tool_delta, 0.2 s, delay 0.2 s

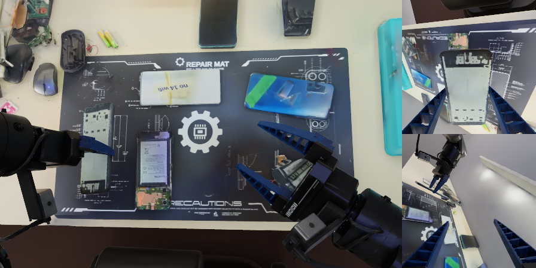R 6 619 95, -83 1 56, 36 -77 54, 88. L -282 743 111, 46 89 -1, -89 46 0, 73. Camera 852, -11 98 19, 99 12 0

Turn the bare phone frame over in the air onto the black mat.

R500499500500500501501 L485550534452499502460
